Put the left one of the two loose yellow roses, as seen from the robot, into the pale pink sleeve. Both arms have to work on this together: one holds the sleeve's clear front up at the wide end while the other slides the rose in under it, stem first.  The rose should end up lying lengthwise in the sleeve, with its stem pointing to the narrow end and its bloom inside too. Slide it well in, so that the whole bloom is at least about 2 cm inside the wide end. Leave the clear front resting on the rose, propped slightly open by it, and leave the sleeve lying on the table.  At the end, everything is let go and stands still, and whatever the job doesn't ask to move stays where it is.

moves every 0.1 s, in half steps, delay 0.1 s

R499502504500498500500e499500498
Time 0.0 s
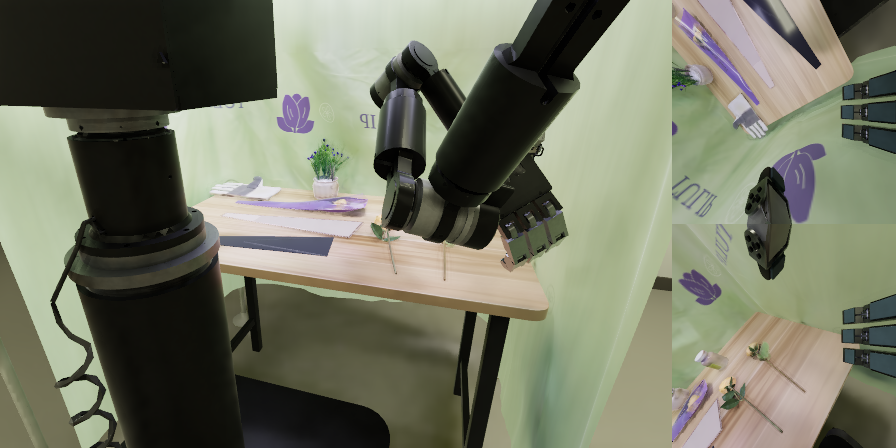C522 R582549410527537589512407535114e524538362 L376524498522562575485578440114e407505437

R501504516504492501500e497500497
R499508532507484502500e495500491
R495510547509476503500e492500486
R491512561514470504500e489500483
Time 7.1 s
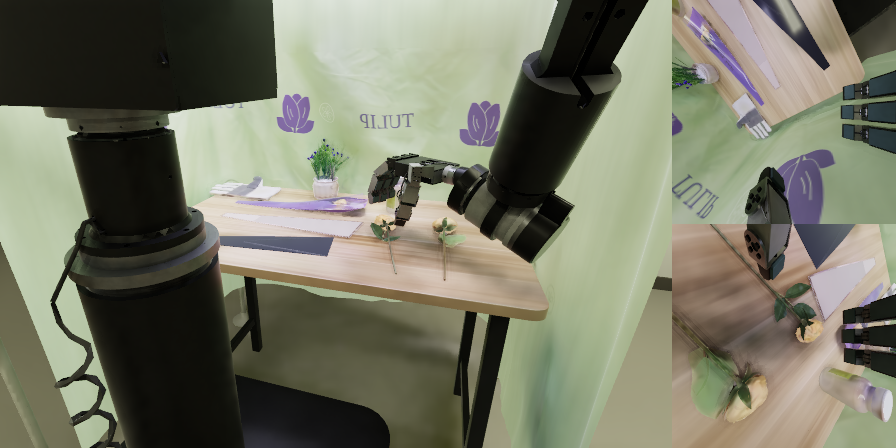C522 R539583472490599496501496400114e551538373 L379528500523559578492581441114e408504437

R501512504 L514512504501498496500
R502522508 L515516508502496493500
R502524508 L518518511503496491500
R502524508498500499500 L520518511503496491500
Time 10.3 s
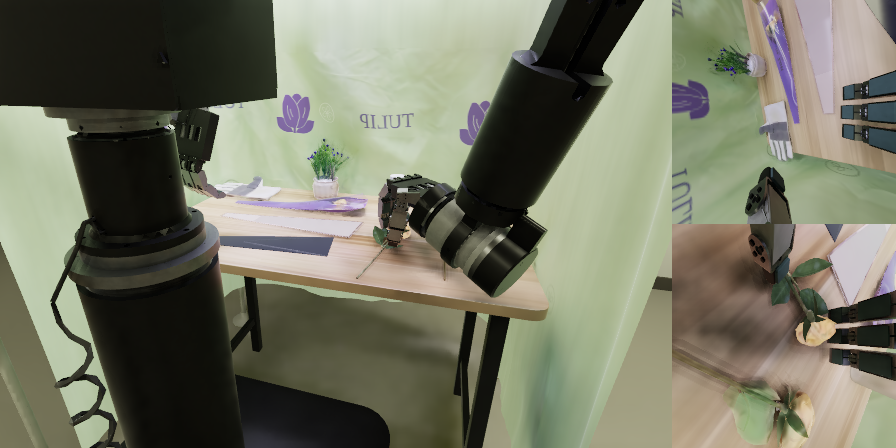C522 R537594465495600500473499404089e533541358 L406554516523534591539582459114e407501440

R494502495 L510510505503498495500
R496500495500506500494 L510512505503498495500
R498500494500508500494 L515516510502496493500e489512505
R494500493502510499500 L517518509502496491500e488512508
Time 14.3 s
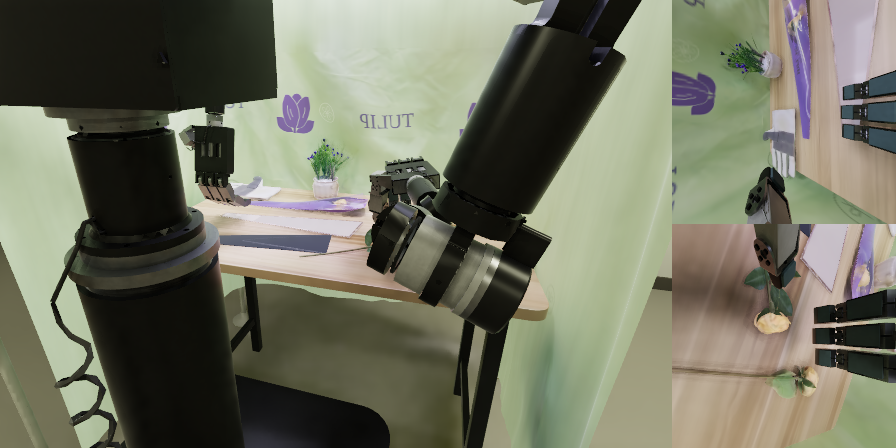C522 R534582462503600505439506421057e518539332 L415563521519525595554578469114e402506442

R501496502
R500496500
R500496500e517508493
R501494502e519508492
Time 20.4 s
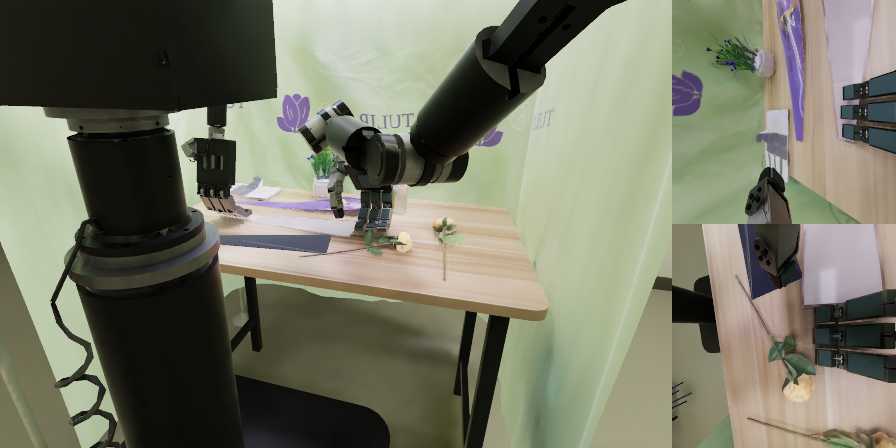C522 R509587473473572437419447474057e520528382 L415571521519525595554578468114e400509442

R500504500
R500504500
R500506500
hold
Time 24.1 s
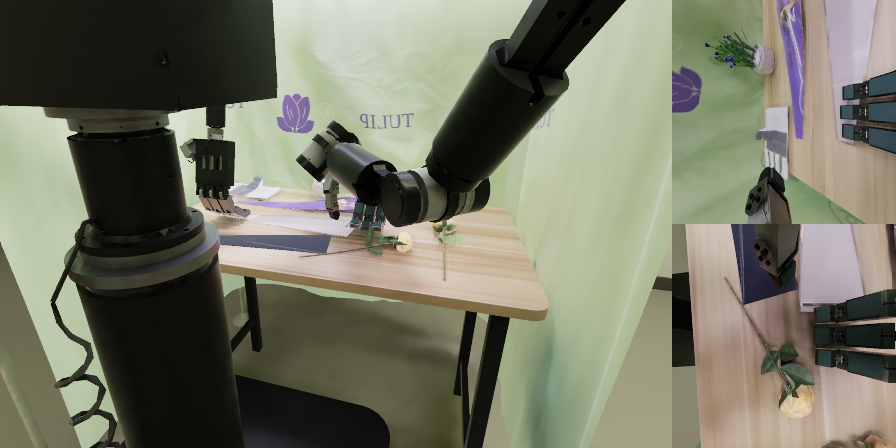C522 R506587473470587461420455460057e527539365 L414572522518525595554578469114e399509442

R500500492528502510500
R498502494528502510500
R496502495527502507500
R498496494519502509500
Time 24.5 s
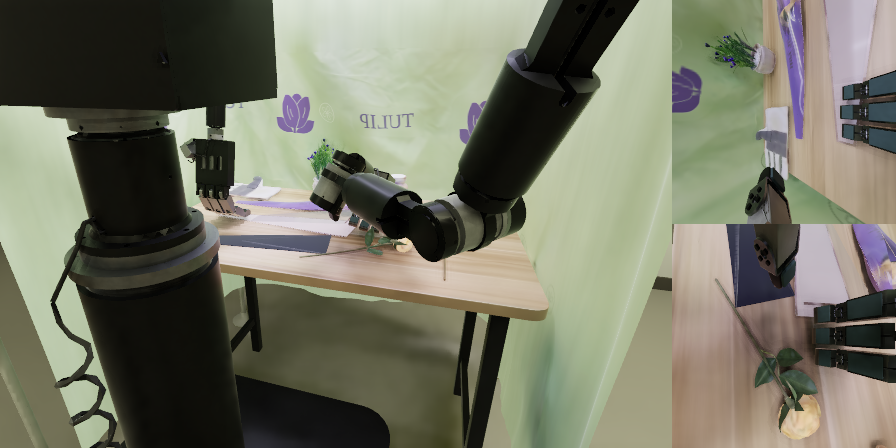C522 R505586472462591481423458452057e535545355 L414572522518525595554578469114e399509442

R501492496514500512500
R502490499511500516500
R502490499507500517500
R499486498508500519500
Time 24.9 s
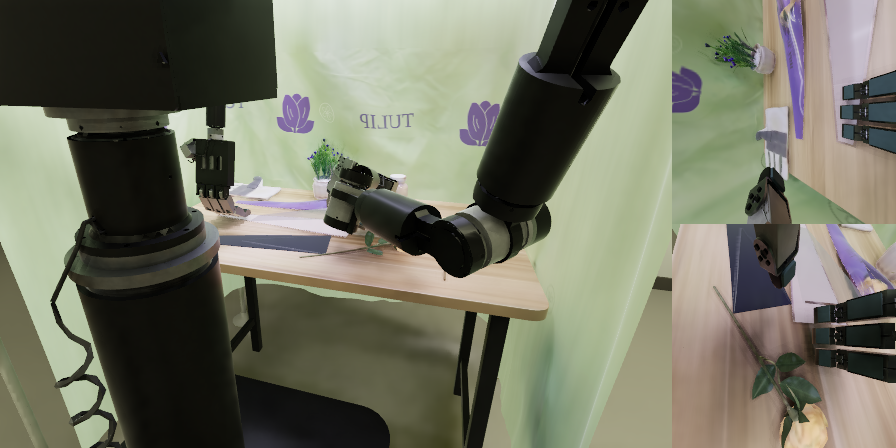C522 R505584472452587489428453449057e540547351 L414572522518525595554578469114e399509442

R499486498508500519500
R500494500503500510500
hold
hold
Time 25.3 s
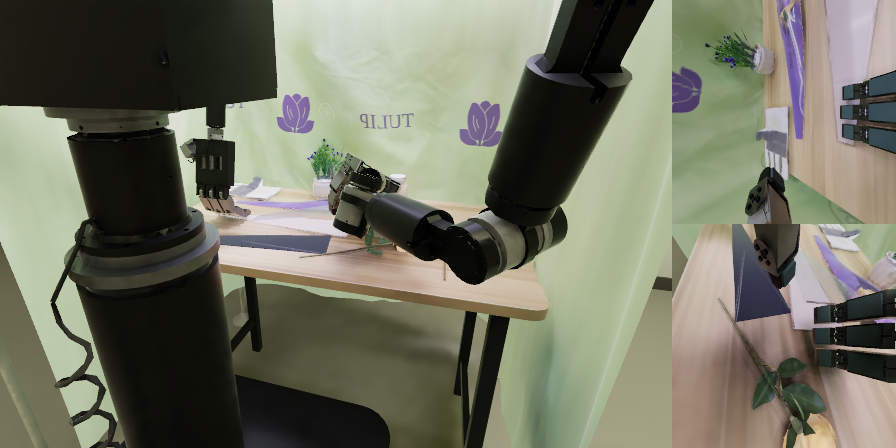C522 R504582471444583492432449447057e543547349 L414572522518525595554578469114e399509442

hold
L502492491
L501484483
L502482479499502498500
L501486483
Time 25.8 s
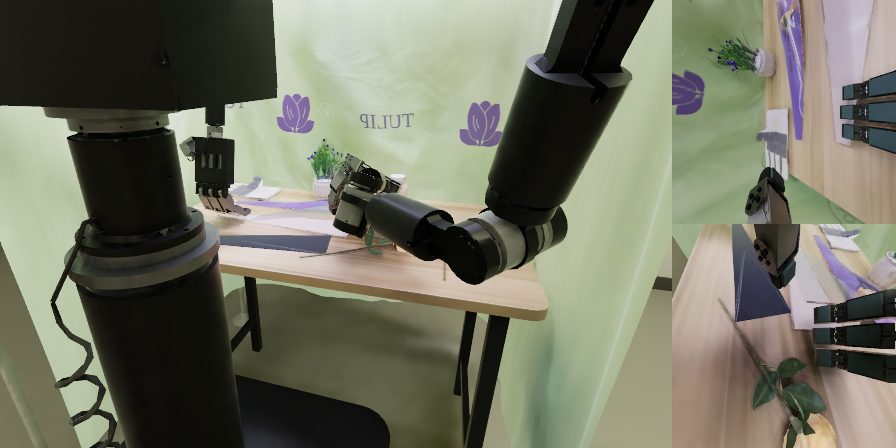C522 R504582471444583492432449447057e543547349 L415569519520525595555578468114e401510440

L504494480
L509498474
L511498474499500498500
L509498474
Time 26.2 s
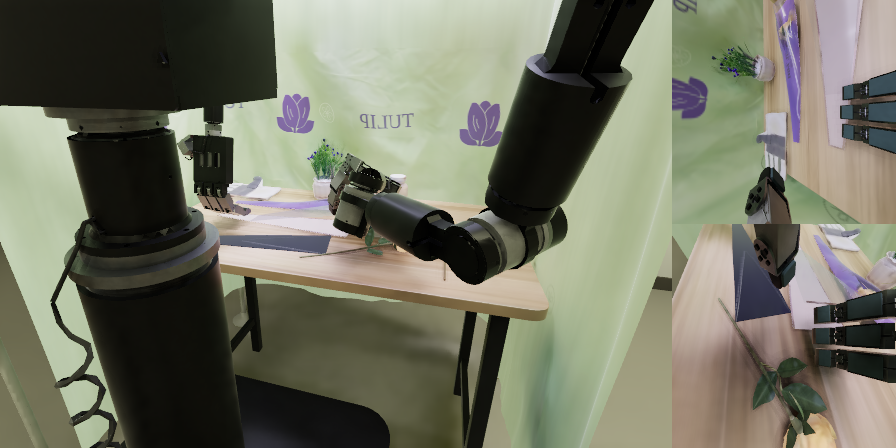C522 R504582471444583492432449447057e543547349 L416568514520525595555577468114e402512435

L509498474499500496500
L511498474e495516485
L506500484e492514494
L511500488
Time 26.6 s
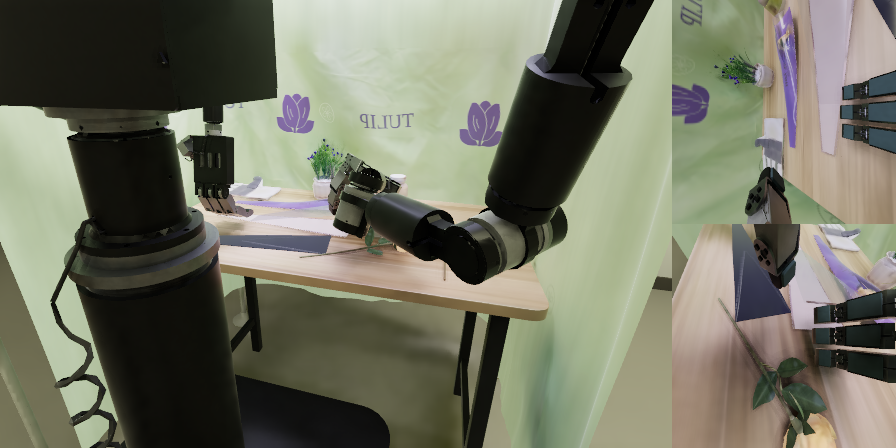C522 R504582471444583492432449447057e543547349 L419568508522526594557575466114e403514432

L519500488499498498500
L521502485
L523500485499500498500
L523500485e498506499
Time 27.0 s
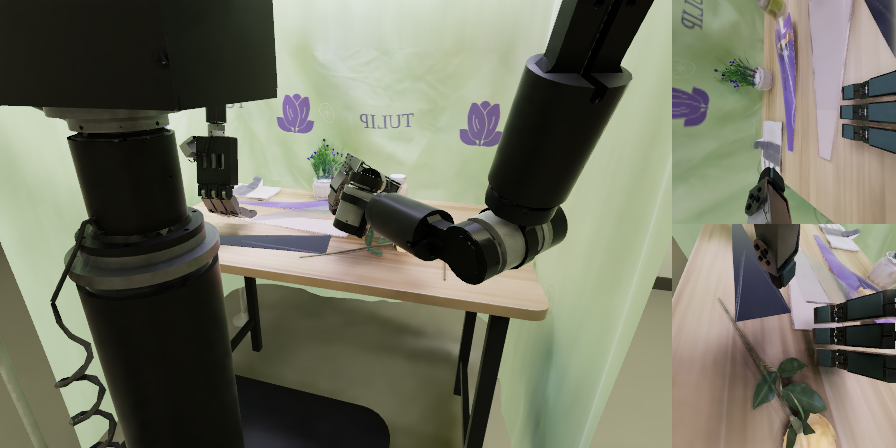C522 R504582471444583492432449447057e543547349 L422568506520526595558575467114e404514430

L523500485499500498500e496508499
L523502485
L523500487499500496500
L524500489
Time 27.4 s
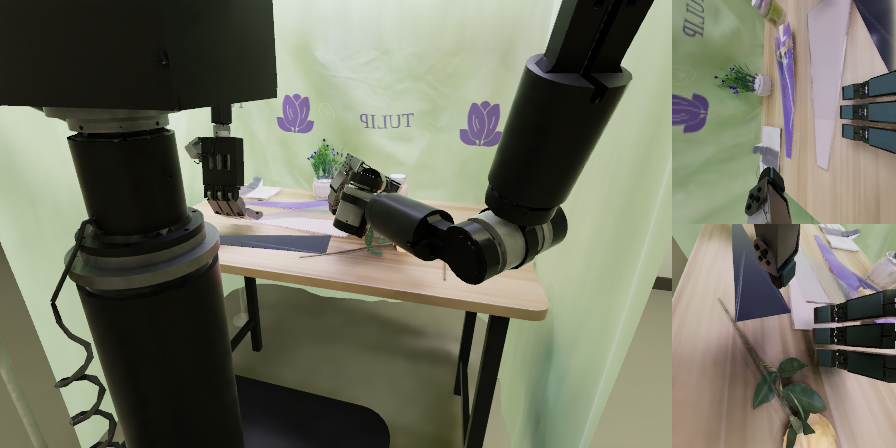C522 R504582471444583492432449447057e543547349 L428568503521526594559574467114e404515429

L524500489
L526500488499500498500
L526500488e497504503
L526500488e495506506
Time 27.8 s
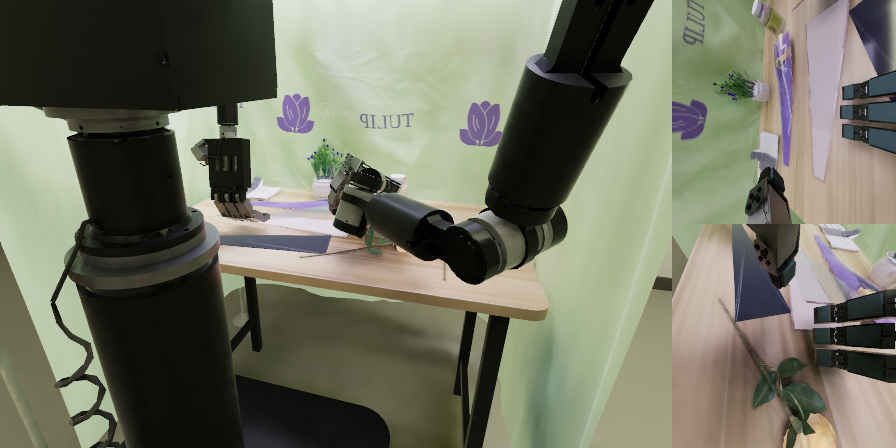C522 R504582471444583492432449447057e543547349 L434568500521526594560573466114e405514427

L526502488499502498500
L517500493
L516500491499500498500
L522500489
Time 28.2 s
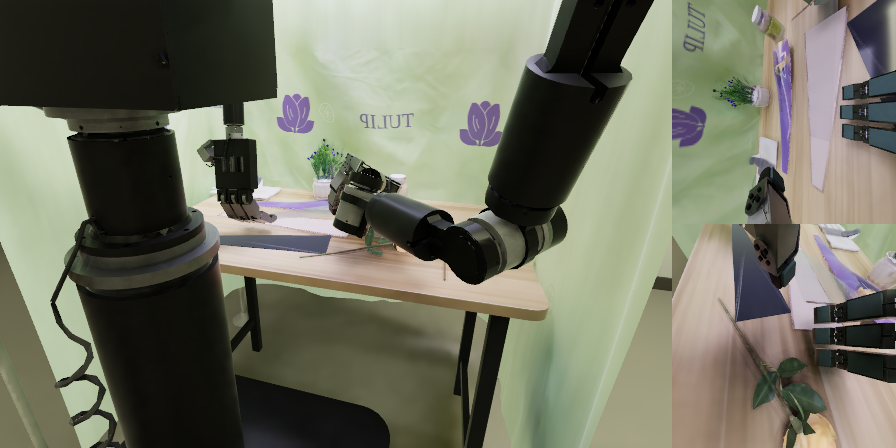C522 R504582471444583492432449447057e543547349 L437569498522526594560572466114e405514427

L526500488499500498500
L526500488e497502505
L526500488499500496500e496502507
L526500488
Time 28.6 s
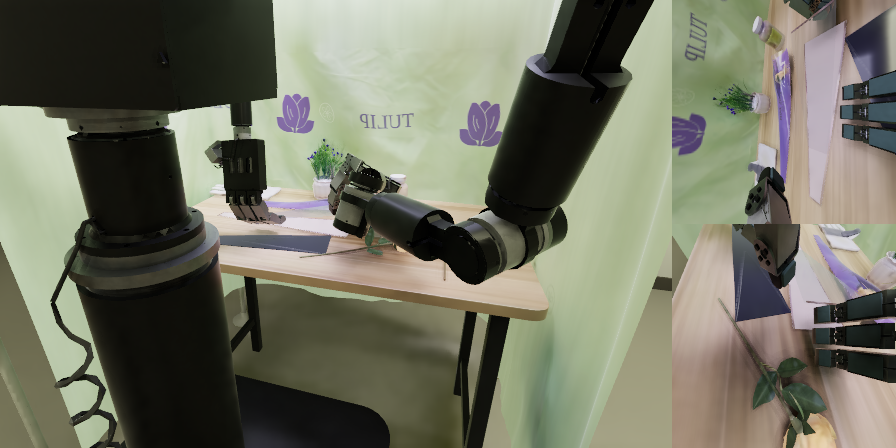C522 R504582471444583492432449447057e543547349 L444569495523526594562570465114e406513427

L524502489
L517500493
L519500492499500498500
L525502493e498498509
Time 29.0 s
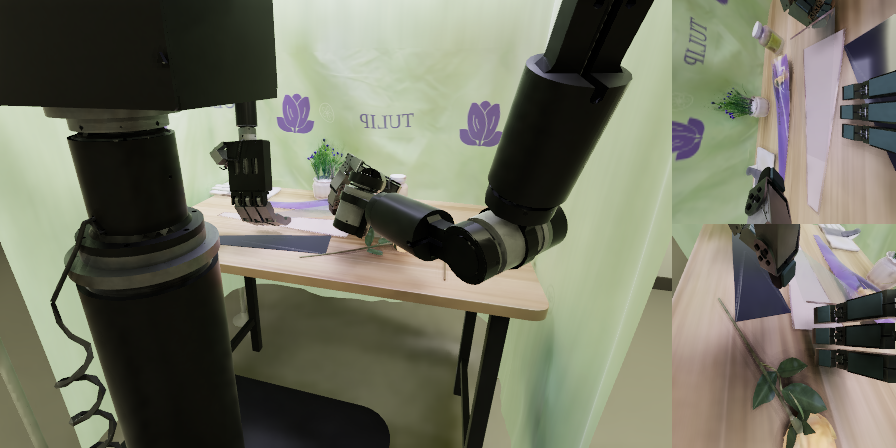C522 R504582471444583492432449447057e543547349 L447569493523526594562570465114e407512427

L527502492499500496500e497498511
L527500492
L524502491
L526502490
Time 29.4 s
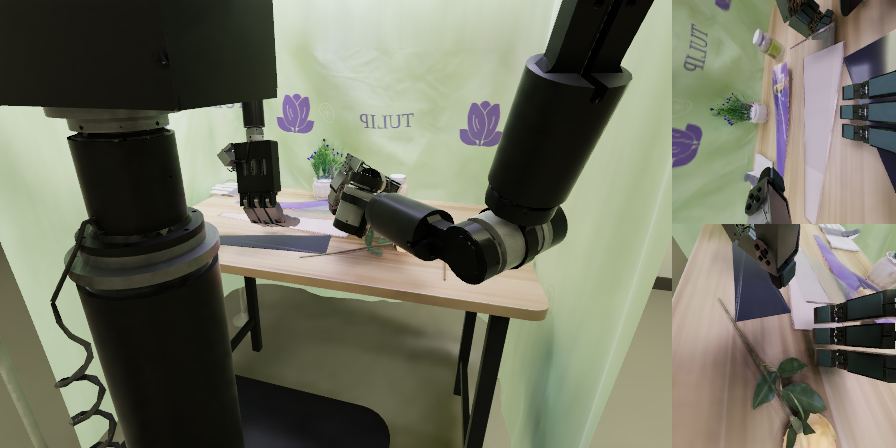C522 R504582471444583492432449447057e543547349 L453570491523527594563569465114e408511428

L519500494499500498500
L519500501
L523504501499500498500e497492520
L523504501e496492520
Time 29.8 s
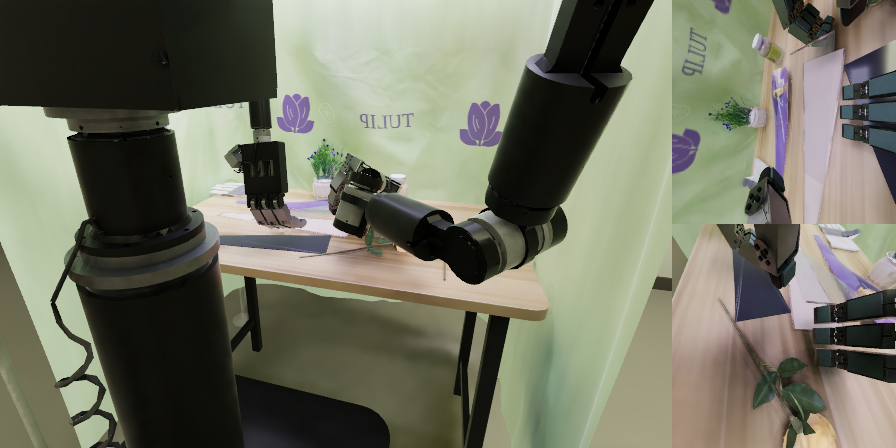C522 R504582471444583492432449447057e543547349 L459570490524527593564567464114e409509429

L521502502499500496500
L520502504
L511502501
L506500507
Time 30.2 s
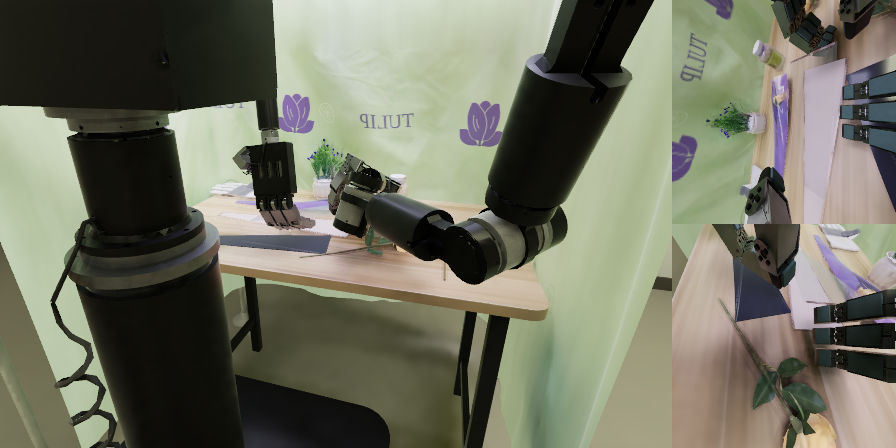C522 R504582471444583492432449447057e543547349 L463571490524527593565566464114e409506432

L506500513
L507498517
L506500515
L503500510
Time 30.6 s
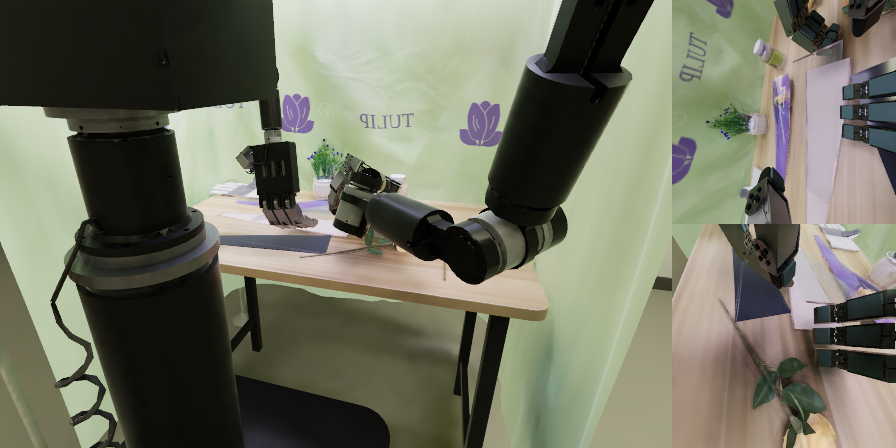C522 R504582471444583492432449447057e543547349 L464571493524527593565566464114e409504435

L502498508
L503500510
L502500512
L501500510
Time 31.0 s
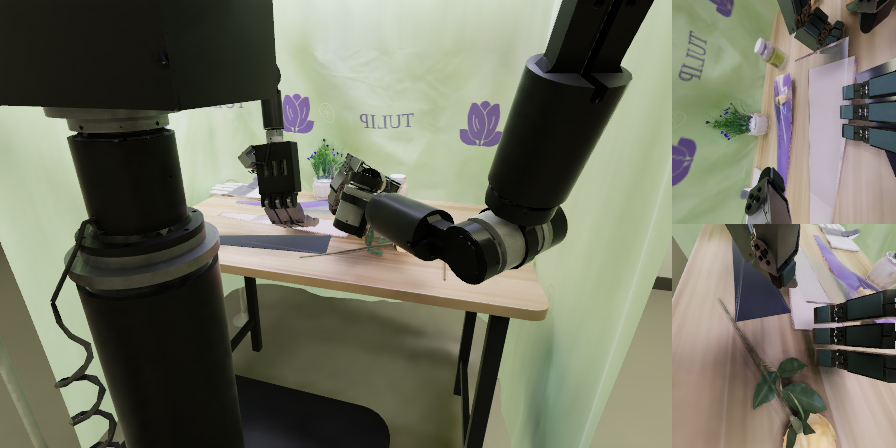C522 R504582471444583492432449447057e543547349 L464571495524527593565566464114e409502438

L502500508
L502500508
L502498506
L497500505499500496500
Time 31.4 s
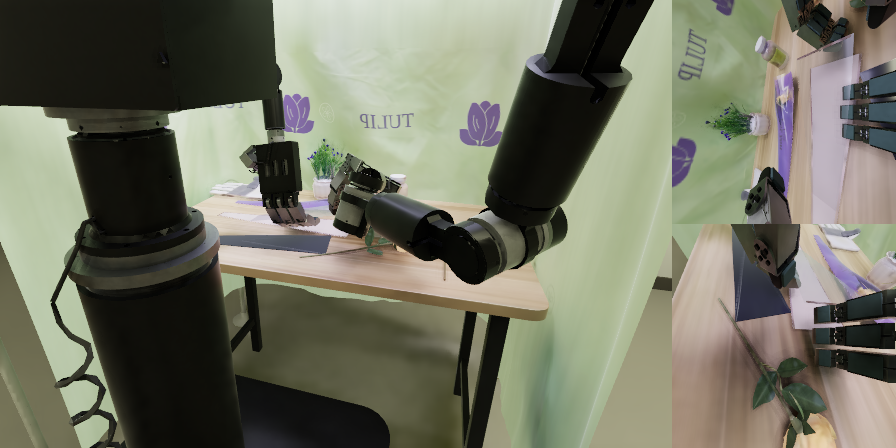C522 R504582471444583492432449447057e543547349 L465571496524527593565566464114e408501439

L497502503e490520501
L494504502499500496500
L496502501
L494502502497498497500
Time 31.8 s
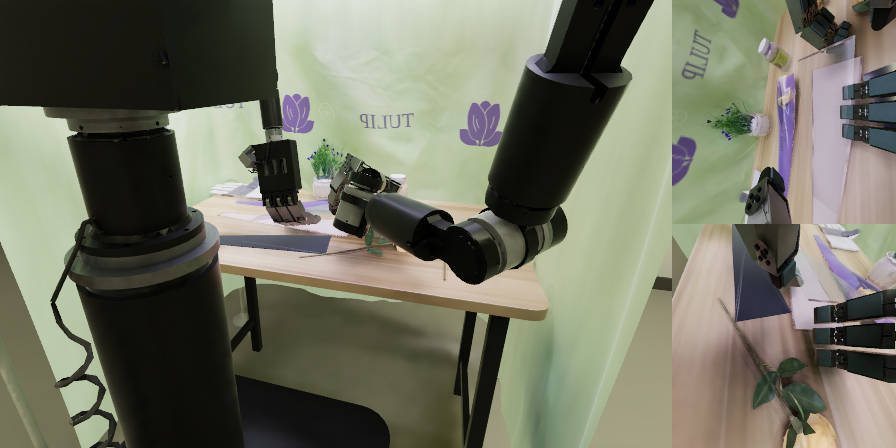C522 R504582471444583492432449447057e543547349 L464571497525527593568564463114e407503440

L496502501
L497502503499500496500
L496502501
L494504502499500496500
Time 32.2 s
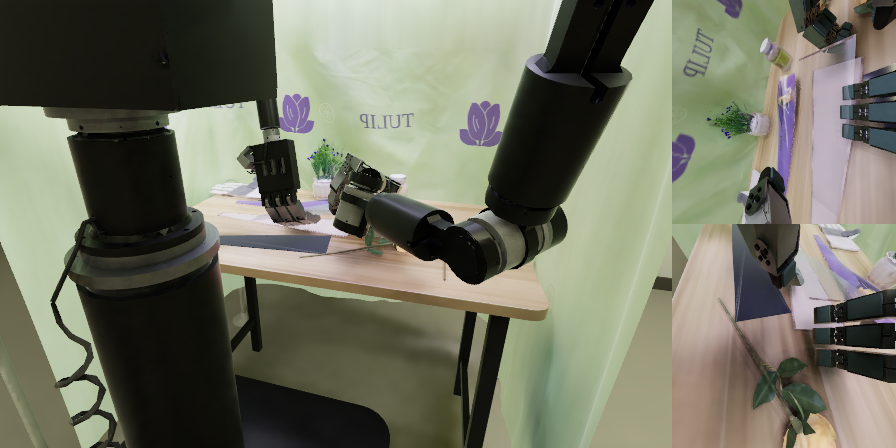C522 R504582471444583492432449447057e543547349 L464572497526527593569562463114e406505439

L496504501
L494504502499498496500
L496502501
hold
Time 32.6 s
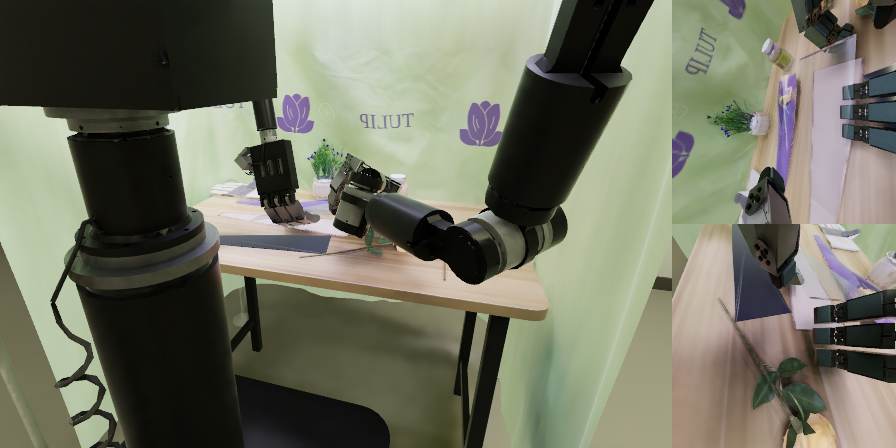C522 R504582471444583492432449447057e543547349 L463572497526527593571560462114e405507439

hold
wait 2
R505498496 L499500502499500498500
R511496495 L499502502
R511498495 L498504501
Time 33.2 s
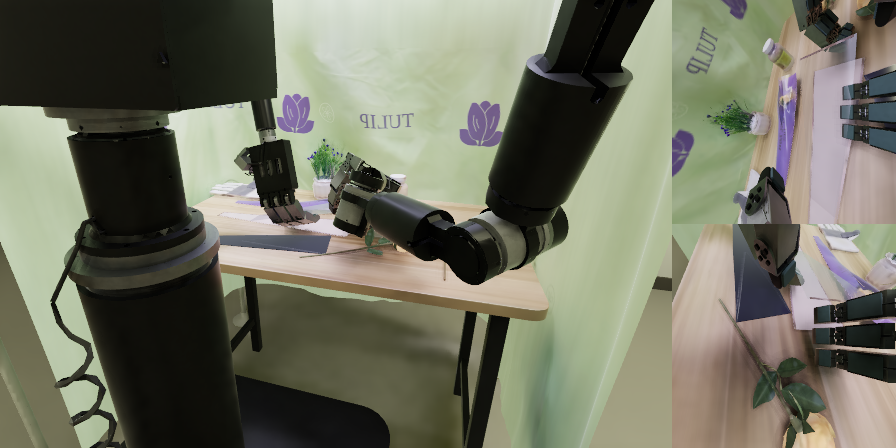C522 R505581471444583492432449447057e543547348 L463573498527527593571559462114e404508438

R509498495 L498504501499500498500
R510498497
R510498497 L499502502499500498500
R506498498
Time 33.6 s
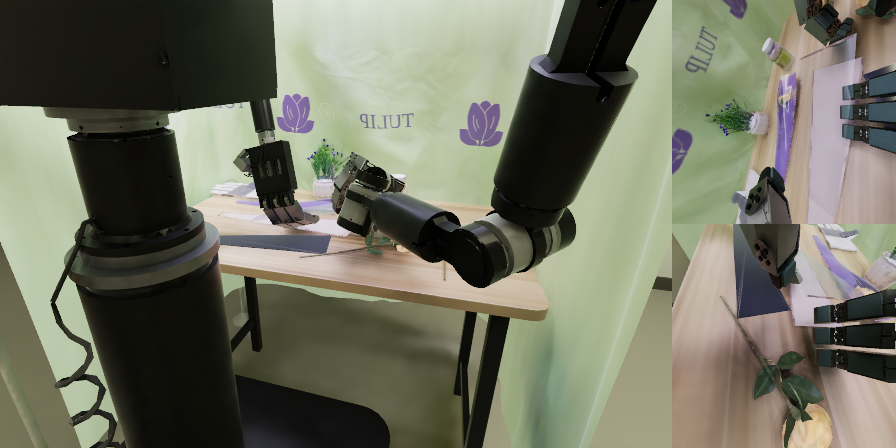C522 R507581470444583492432449447057e544547347 L462573498527527592572558462114e404508438

R503498497500500500492
R503496497500500500492 L498502501499500498500
R504496499
R504498499
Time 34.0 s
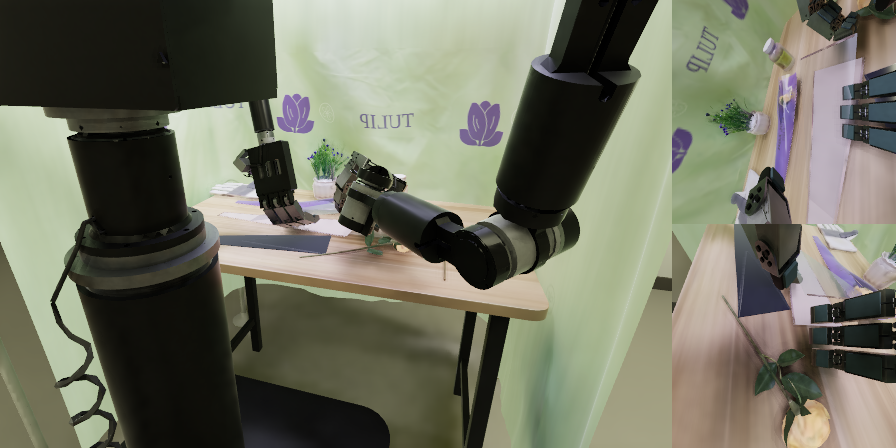C522 R508580470444582492432449447049e545548346 L462574498527527592572558462114e404509438

R504498499
R503496497 L501502502499500498500
R504496499 L498502501
R504498499 L498502501
